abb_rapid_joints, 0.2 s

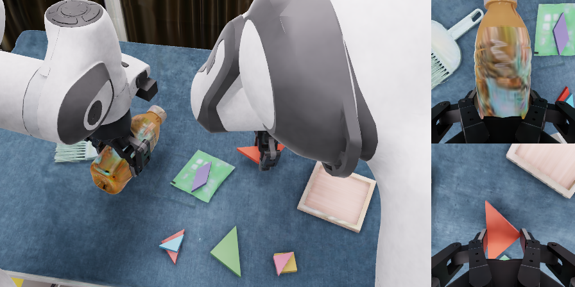R joints 33 21 -13 -134 12 154 41, 482 -78 45, -1 1 -100, -96 -26 0, 45. L joints 18 -3 -31 -158 -4 157 -32, 390 167 95, 3 -1 -100, -37 -93 0, 60. Camera -90 -79 820, 60 10 -80, 16 -99 0
T_ROB_R: MoveAbsJ [33.2,20.6,-12.6,-134.4,11.8,154.0,40.6], vmax, fine, tool0;
T_ROB_R: g_MoveTo 44.6;
T_ROB_L: MoveAbsJ [18.5,-3.1,-31.4,-158.0,-4.5,156.8,-32.3], vmax, fine, tool0;
T_ROB_L: g_MoveTo 60.0;

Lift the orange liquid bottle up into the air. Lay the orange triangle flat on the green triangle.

T_ROB_R: MoveAbsJ [38.7,11.5,-14.8,-145.4,7.7,156.2,49.5], vmax, fine, tool0;
T_ROB_R: g_MoveTo 4.6;
T_ROB_L: MoveAbsJ [17.1,-5.5,-29.8,-157.2,-9.6,155.5,-17.9], vmax, fine, tool0;
T_ROB_L: g_MoveTo 20.3;
